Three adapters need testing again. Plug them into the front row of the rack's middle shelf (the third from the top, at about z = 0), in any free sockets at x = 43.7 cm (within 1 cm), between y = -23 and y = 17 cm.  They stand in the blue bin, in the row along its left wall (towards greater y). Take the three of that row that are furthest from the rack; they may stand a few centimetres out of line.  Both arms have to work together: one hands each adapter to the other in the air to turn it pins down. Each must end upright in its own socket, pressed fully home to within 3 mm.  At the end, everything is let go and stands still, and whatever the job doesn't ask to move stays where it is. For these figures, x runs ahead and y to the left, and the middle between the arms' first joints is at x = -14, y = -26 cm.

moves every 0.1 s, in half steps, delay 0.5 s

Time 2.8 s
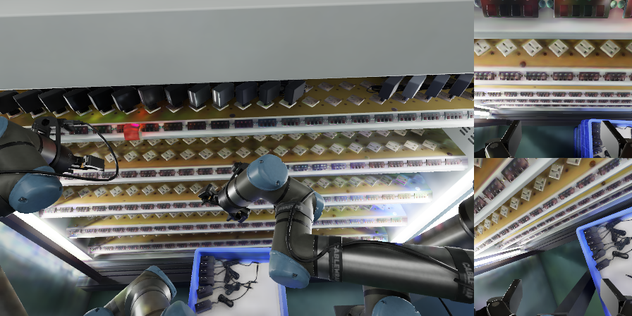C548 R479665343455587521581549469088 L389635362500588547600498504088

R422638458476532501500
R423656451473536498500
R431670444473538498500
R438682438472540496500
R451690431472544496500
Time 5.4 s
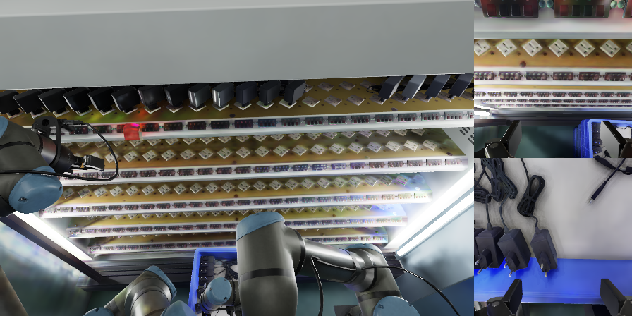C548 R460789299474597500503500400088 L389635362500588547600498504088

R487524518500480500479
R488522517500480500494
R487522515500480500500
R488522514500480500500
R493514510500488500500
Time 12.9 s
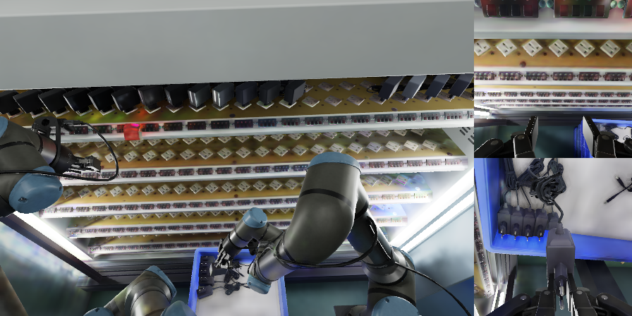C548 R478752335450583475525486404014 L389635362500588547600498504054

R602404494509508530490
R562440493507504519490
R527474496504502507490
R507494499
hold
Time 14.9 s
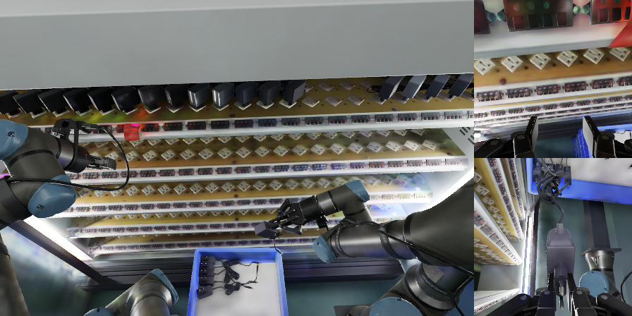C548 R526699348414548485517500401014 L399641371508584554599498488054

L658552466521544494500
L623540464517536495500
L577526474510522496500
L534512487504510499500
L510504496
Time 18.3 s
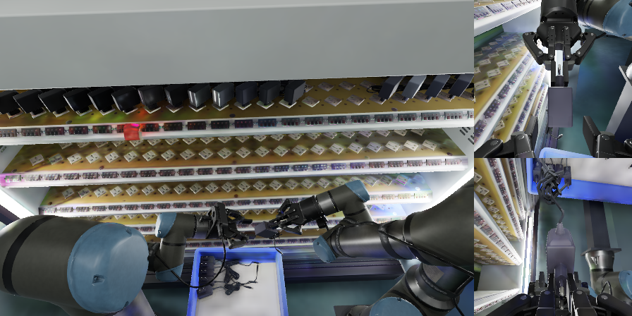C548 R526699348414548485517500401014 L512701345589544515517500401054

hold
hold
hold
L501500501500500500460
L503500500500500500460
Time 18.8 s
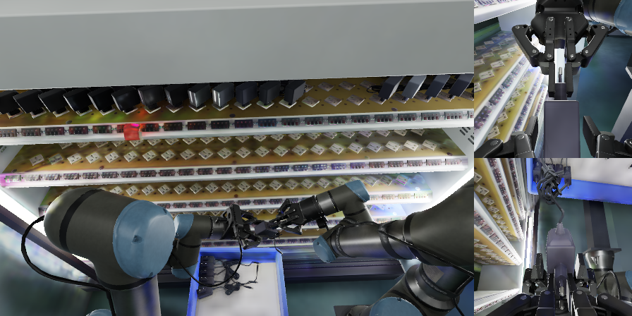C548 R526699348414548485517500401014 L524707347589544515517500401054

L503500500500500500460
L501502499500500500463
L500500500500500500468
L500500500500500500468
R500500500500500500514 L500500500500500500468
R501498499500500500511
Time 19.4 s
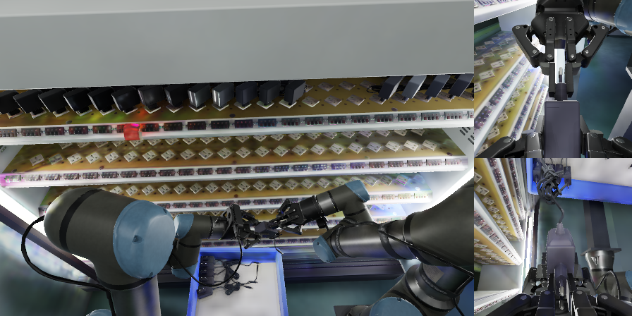C548 R526699348414548485517500401014 L524707347588544515517500401034

R501498499500500500511
hold
hold
hold
hold
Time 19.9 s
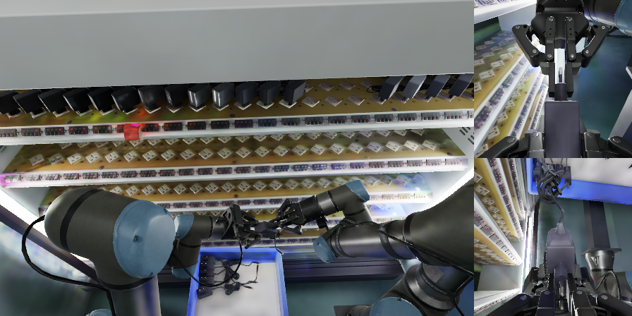C548 R526699348414549485517500401018 L524707347588544515517500402032

hold
R508498503
R524488508
R545476513
R556464513
R558464509
R541472505
R520486503
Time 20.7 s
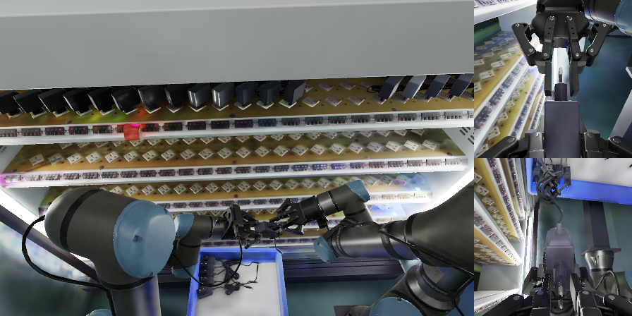C548 R527698348414549485517500401025 L524707347588544515517500402032

R504496502
hold
hold
hold
L500500500539520507490
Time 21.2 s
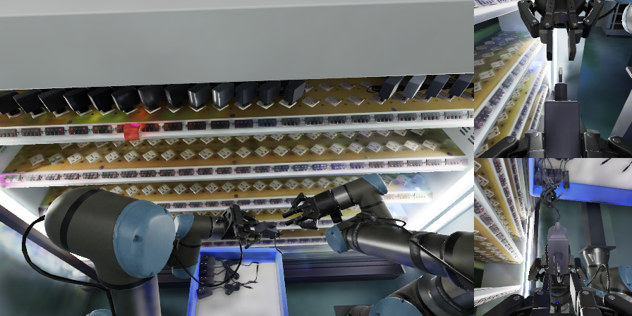C548 R538692349414549485517500401025 L524707347588544515517500402032

L500500500579538513490
L500500500608554518490
L500502500606552518490
L501502499606554518490
L500500500606552518490
L500500500607552520490
L499500501606552518490
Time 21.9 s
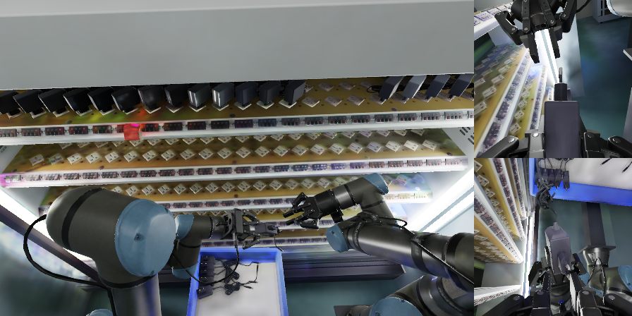C548 R538692349414549485517500401025 L524707347589544516502530405032

L499502501606552518490
L499500501606554518490
L499500501608552518490
L499500501608552518490
L499498501568532510490
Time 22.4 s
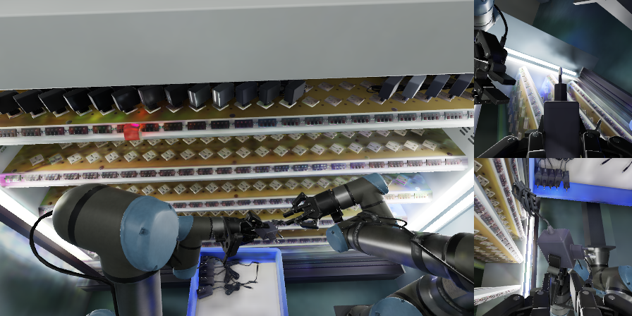C548 R538692349414549485517500401025 L524707347588544516463586466032

L499500501527514505490
hold
hold
hold
hold
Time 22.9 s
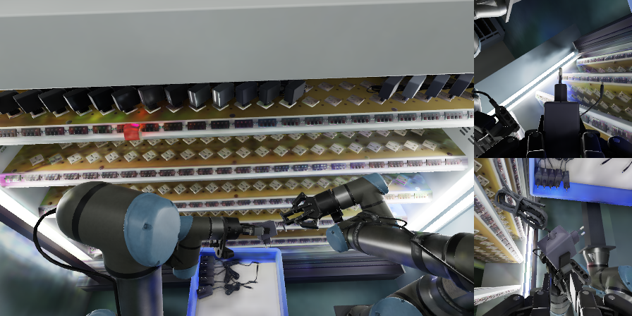C548 R538692349414549485517500401025 L524707347589544516455570555032

hold
L493500507503500500490
L475500529508496500490
L445502561518492502490
L413506588525488504490
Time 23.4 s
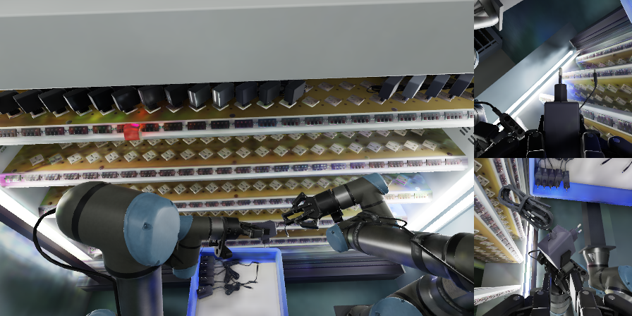C548 R538692349414549485517500401025 L524707347588544515456567560032

L385508606532486505490
L361506615538482508490
L341504617542480512490
L324504611545478515490
L316504600545478518490
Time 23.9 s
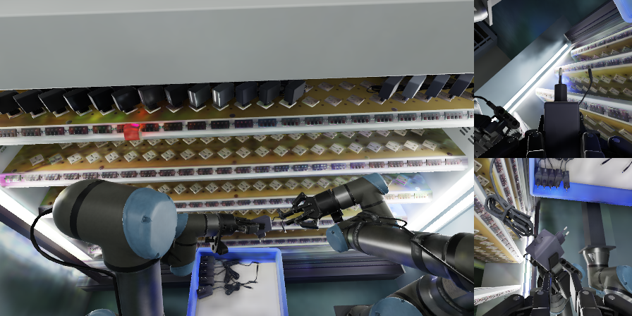C548 R538692349414549485517500401025 L518707354588543522454562564032

L317504583542476521490
L324502567538478522490
L342500551532480522490
L363500536526482519490
L396500521519486515490
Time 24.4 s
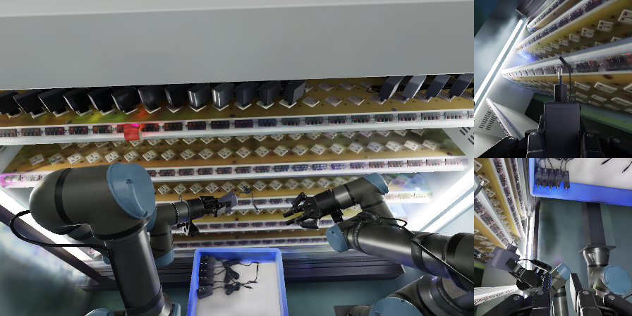C548 R538692349414549485517500401025 L484707380579539547440535572032

L436502511512492510490
L473502504504498504490
L496502498
hold
hold
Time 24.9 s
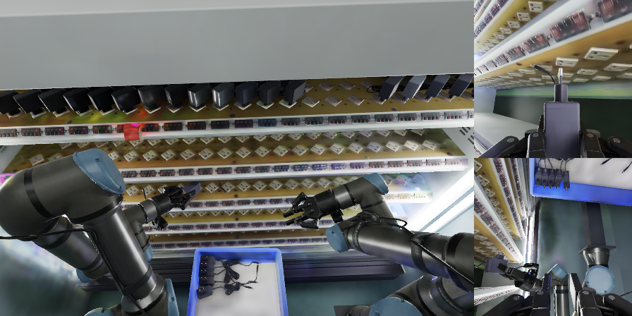C548 R538692349414549485517500401025 L447707393563535569425505566032

hold
hold
L487512524
L457536579503504497490
L430560627504508496490
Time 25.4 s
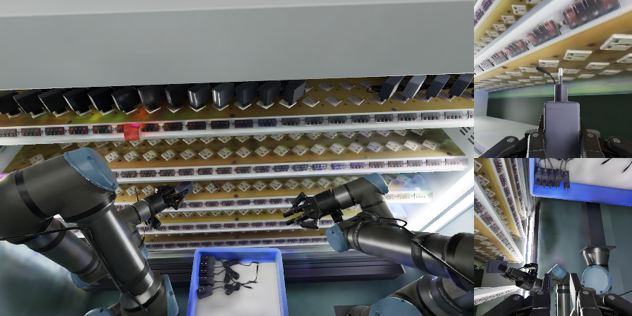C548 R538692349414549485517500401025 L441707394561534572424500565032

L436560616504508496490
L466534560
L491512517
hold
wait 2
L500508500
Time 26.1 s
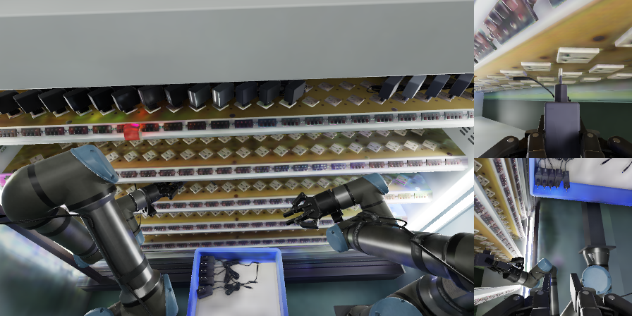C548 R538692349414549485517500401025 L431716412564532570426500567032

L500512500
L500514500
L500512500
L500512500
L500512500
L500512500
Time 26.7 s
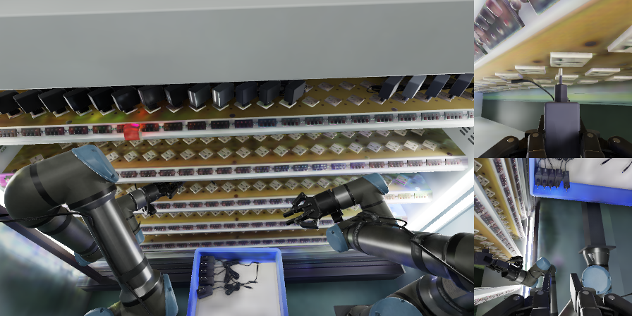C548 R538692349414549485517500401025 L431717413564531570426501568032

L500510500
L500508500
L499506501
L499506501
L499506501
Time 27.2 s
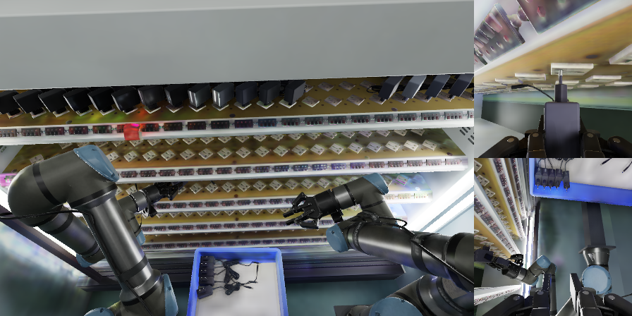C548 R538692349414549485517500401025 L431720413564531570426501568032

L500506500
L500506500
L500506500
L500508500
L500508500
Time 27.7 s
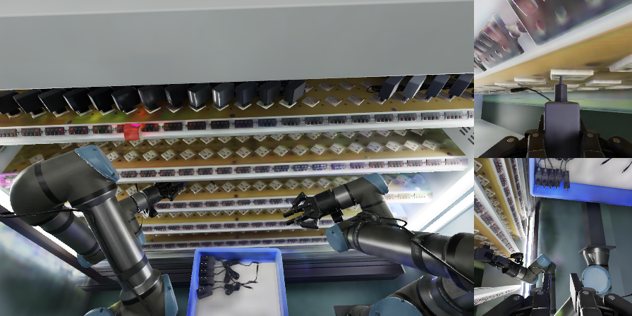C548 R538692349414549485517500401025 L431721413564532570426501568032

L500510500
L499508501
L500506500
L500506500
L500506500
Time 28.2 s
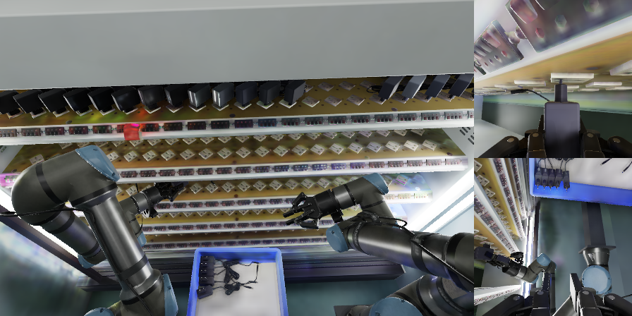C548 R538692349414549485517500401025 L431722413564531570426500568032

L500506500
L500506500
L499506501
L499506501
L499506501
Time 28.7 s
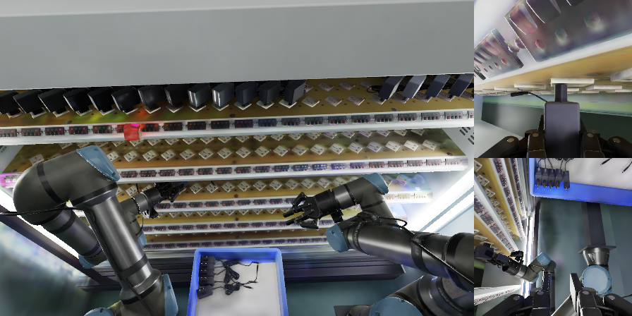C548 R538692349414549485517500401025 L431723413564531570426500568032

L499506499
L499506499
L499506499
L499504501
L499504501
L500506500
L499506499
L499504499
L499502501499500499534
L499500501499500499534
L500500500499500499534
L499500499499500501525
L500500500500500500514
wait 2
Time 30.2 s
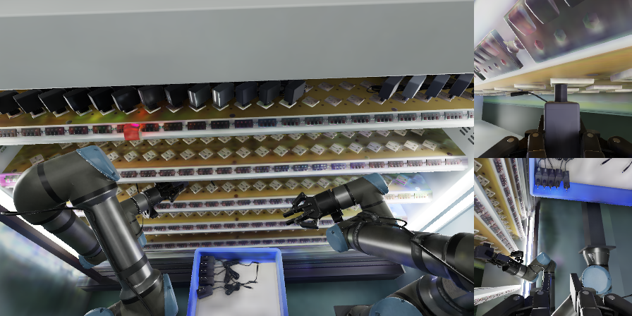C548 R538692349414549485517500401025 L431723413565531570426500568036

hold
hold
hold
L496498496
L483492485497500503500
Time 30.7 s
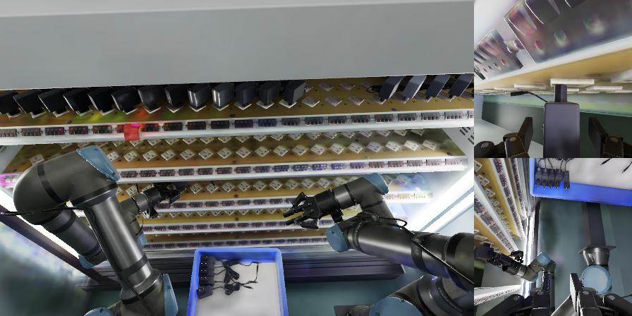C548 R538692349414549485517500401025 L431723413565531570426501568066

L471486470
L463480455497500506500
L463480444
L469478438
L478482439
L486486447
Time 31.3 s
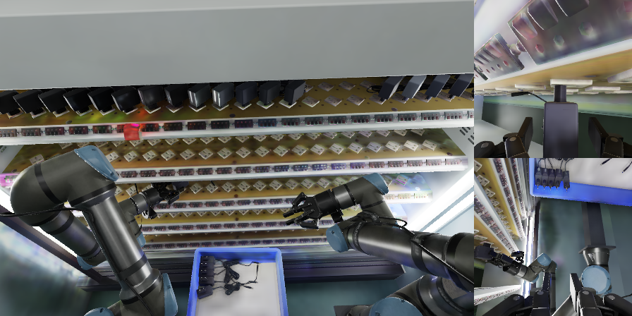C548 R538692349414549485517500401025 L429723412564532569427501568066

L494492464
L499496484
L502498496
hold
hold
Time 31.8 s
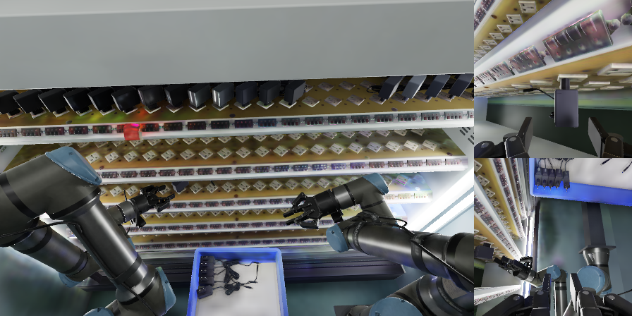C548 R538692349414549485517500401025 L422719399564534569426500568066

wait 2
R493508504499498499500
R470528512496496490500
R437560521492494480500
R403596526491492470500
R372630525490490463500
R344658513494488456500
R323682494497488450500
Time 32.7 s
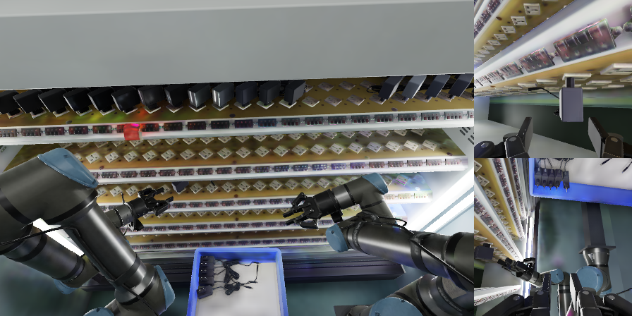C548 R538693350414549485518500402025 L422718396564534569426500568066

R313702471504488449500
R312716447508488451500
R321722422515490455500
R339716402521490461500
R363704390525492465500
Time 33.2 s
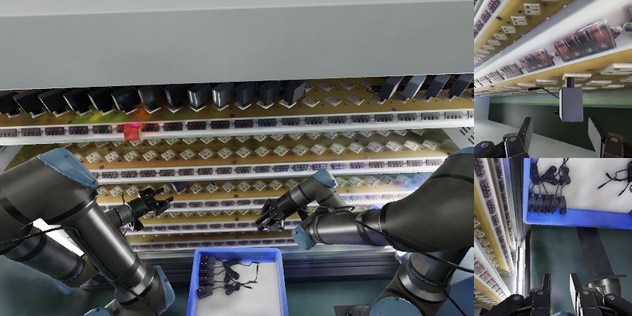C548 R512719354432569475523488403025 L422718396564534569426500568066

R388682391525494474500
R418654399523496481500
R444616421519496488500
R467572448512496492500
R486532477
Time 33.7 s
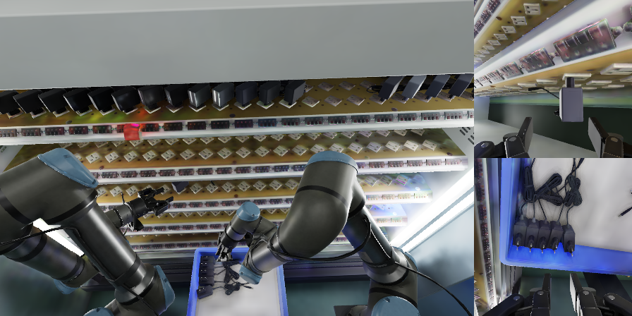C548 R471767339463591480526489404025 L422718396564534569426500568066

R497508494
hold
hold
hold
R499512499 L500500500489496488489
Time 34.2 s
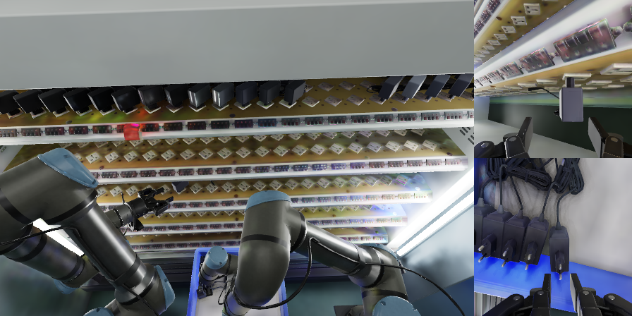C548 R456795321475597492529500404025 L422718396564534569426500568066

R496522498 L500500500479490478489
R493528498 L499500501472486471489
R493524498 L499498501475486474500
R494522497500498500500 L500500500478488477500
R494520497 L500500500481490480500
R496516498 L500502500485492484500
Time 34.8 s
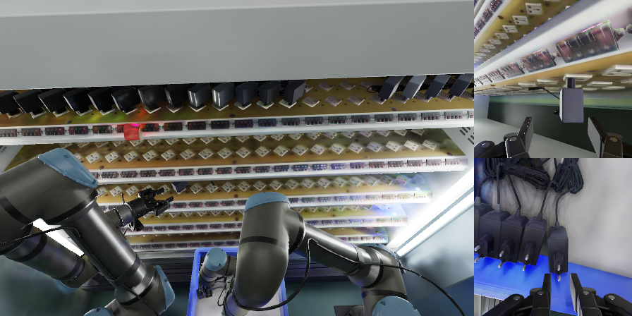C548 R456796321476597492529500404025 L422718396564534569426505567060

R496512498 L500502500463480461500
R496512498 L499500501441468438500
R496512498500498500500 L500502500423460419500
R496512498 L500502500427462420500
R497508497 L500502500452474449500
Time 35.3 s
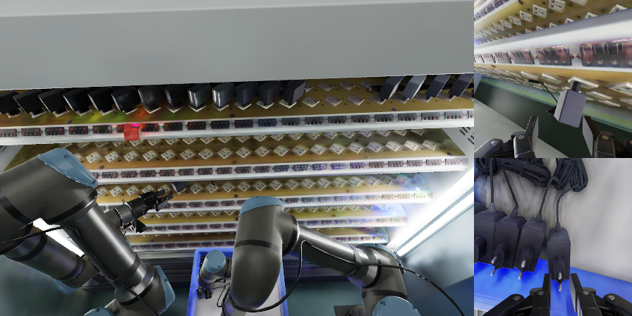C548 R455802320476597492530500405025 L422718396564534569423531556054

R497510497 L500500500456476454500
R497508497 L500500500456476454500
R497508497 L503500500451474445500
R497508497 L503502500455478452500
R497508497 L501502499459480456500
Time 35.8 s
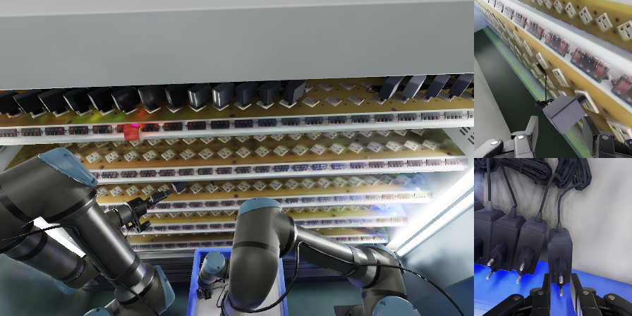C548 R454804320476597492531500405025 L422718396564534569444582512054

R496508498499498501500 L500500500460478458500
R499506499 L500498500466480464500
R499506499 L500500500466482464500
R499506499 L501500501467484465500
R499506499 L501500501466482464500
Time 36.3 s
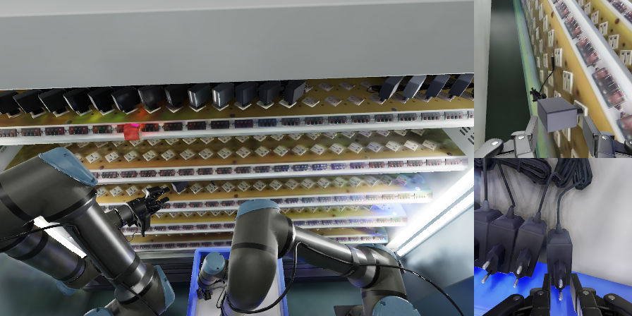C548 R454806320476597492531500405025 L422718396564534569479594473054

R497506500 L501500501467482465500
R499506499 L500500500472486471500
R497506500 L500500500472486471500
R499506499 L500500500471484470500
R496506498 L500500500466482464500
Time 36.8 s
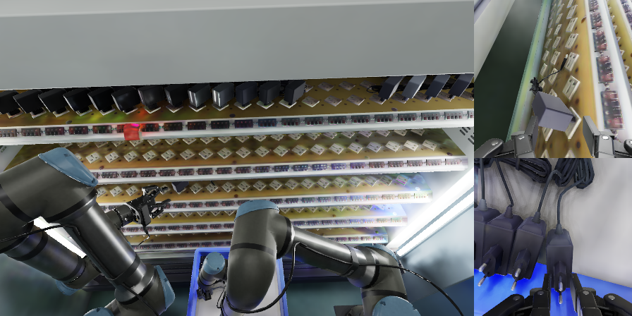C548 R453807320476597492532500405025 L422718396564534569513583446054

R499506499 L501500501466482464500
R497504497 L503500500471486470500
R500504497 L501498501485492484500
hold
hold
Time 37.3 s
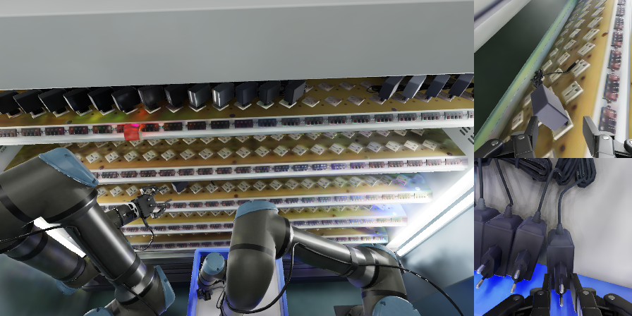C548 R453808320476597492532500405025 L422718396564534569540562432054

hold
hold
R499502499500498500475
R500502500500498500475
R500500500500498500476
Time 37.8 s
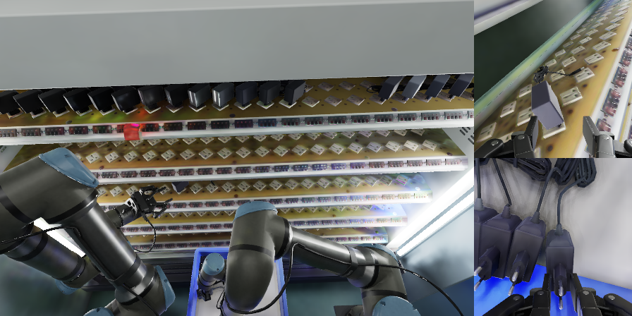C548 R453809320476597492532500405025 L422718396564534569554544428054

R500500500500500500486
R501500501500500500486
R500500500500500500486
hold
R503488500
R506478500
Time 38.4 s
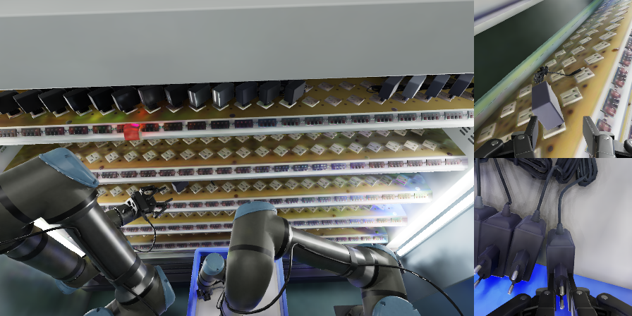C548 R453809320475597491532500405014 L422718396564534568554544428054

R507466502
R504464502
R504464502
R503472500
R504472502
R504470502
R506464500
R506464500
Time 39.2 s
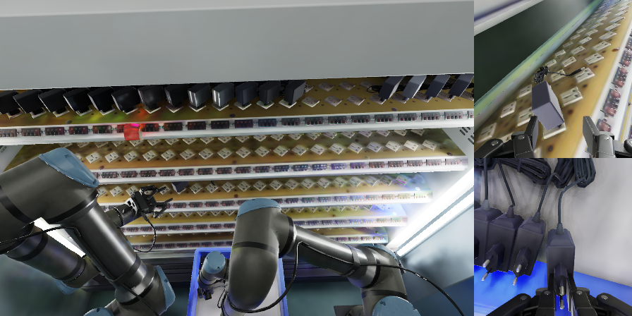C548 R454804320476597491532500405014 L422718396564534568554544428054

R506464500
R503474500
R500486500
R499494501
R499496501
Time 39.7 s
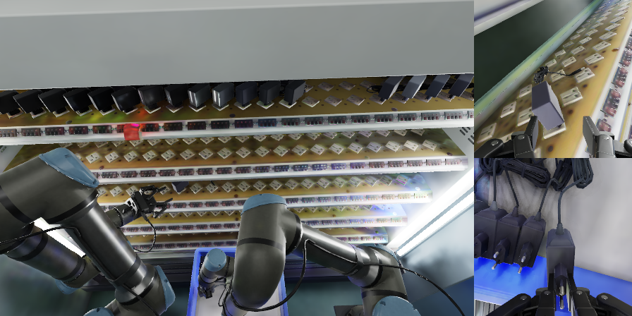C548 R456797320476597491532500405014 L422718396564534568554544428054

R497496500
hold
hold
R503484509499502501490
R520448533491504508490
